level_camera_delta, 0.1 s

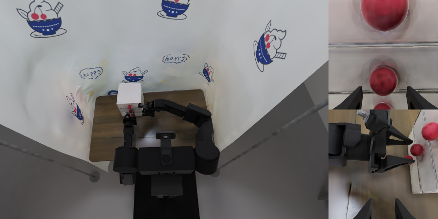R -157 1155 575, -67 74 -1, -3 -1 100, 23. L -273 1272 632, -3 22 97, 100 1 3, 46. Camera 1384, 0 88 47, 100 0 0

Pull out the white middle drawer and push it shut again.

R500500500500500500501 L502483475502500500502
